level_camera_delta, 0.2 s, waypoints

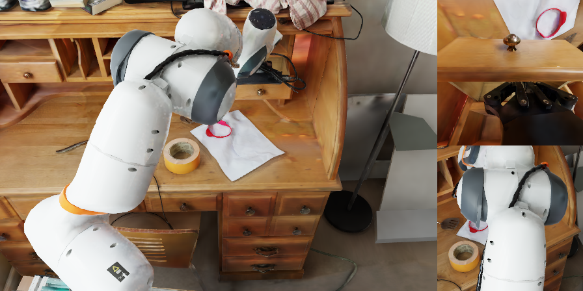R 104 768 1034, -1 87 49, -100 0 -2, 5. Camera 957, 0 73 68, 100 0 0

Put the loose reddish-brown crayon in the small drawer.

R499497498499500500495
